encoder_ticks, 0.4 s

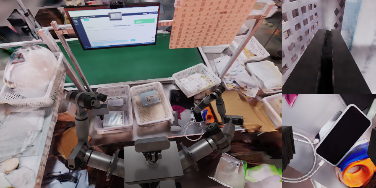R joints 125 -47 -67 -112 66 138 -1, 344 -449 185, 20 3 -98, 60 -79 10, 72. L joints -63 78 -103 114 2 43 -27, 365 356 148, -14 7 -99, 0 -100 -7, 0. Camera -182 48 1290, 55 -3 -84, -10 -99 -3
3474,1515,1291,778,2804,3618,2038,72,1328,2933,877,3348,2073,2533,1740,0

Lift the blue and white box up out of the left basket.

3474,1515,1291,778,2804,3618,2038,72,1357,2955,842,3333,2056,2515,1721,0
